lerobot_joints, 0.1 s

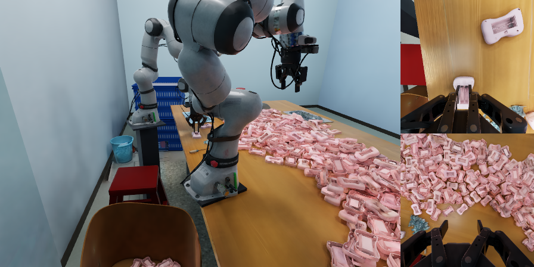R joints 33 -55 -23 -149 -22 106 23, 340 -469 359, 18 0 -98, -2 -100 0, 70. L joints -42 12 -24 -146 12 157 -147, 170 59 33, 0 1 -100, 94 -34 0, 22. Camera -464 -1113 527, 46 81 -36, 87 -49 0
{"right_j1.pos": 32.7, "right_j2.pos": -54.6, "right_j3.pos": -22.7, "right_j4.pos": -149.4, "right_j5.pos": -22.1, "right_j6.pos": 105.6, "right_j7.pos": 22.6, "right_grip.pos": 78, "left_j1.pos": -41.8, "left_j2.pos": 12.4, "left_j3.pos": -23.9, "left_j4.pos": -146.5, "left_j5.pos": 12.3, "left_j6.pos": 157.0, "left_j7.pos": -147.4, "left_grip.pos": 25}

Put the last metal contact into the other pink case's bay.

{"right_j1.pos": 32.7, "right_j2.pos": -54.6, "right_j3.pos": -22.7, "right_j4.pos": -149.4, "right_j5.pos": -22.1, "right_j6.pos": 105.6, "right_j7.pos": 22.6, "right_grip.pos": 78, "left_j1.pos": -40.3, "left_j2.pos": 8.0, "left_j3.pos": -26.7, "left_j4.pos": -146.2, "left_j5.pos": 7.2, "left_j6.pos": 152.9, "left_j7.pos": -143.9, "left_grip.pos": 26}
